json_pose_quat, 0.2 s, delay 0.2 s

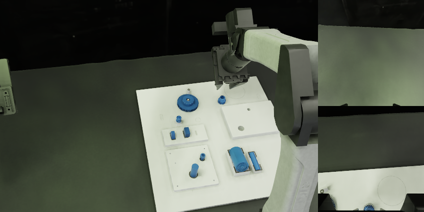R 438 -297 64, 50 -5 -87, -10 -99 0, 34. L 332 253 215, 70 1 -72, 1 -100 0, 73. Camera -107 12 714, 61 -14 -78, -20 -98 2
{"right": {"position": [0.438, -0.297, 0.064], "rotation": [0.014, 0.964, -0.050, 0.259], "gripper": 0.034}, "left": {"position": [0.332, 0.253, 0.215], "rotation": [0.004, -0.926, -0.006, -0.377], "gripper": 0.073}}

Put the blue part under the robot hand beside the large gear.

{"right": {"position": [0.428, -0.295, 0.035], "rotation": [0.009, 0.972, -0.050, 0.228]}}
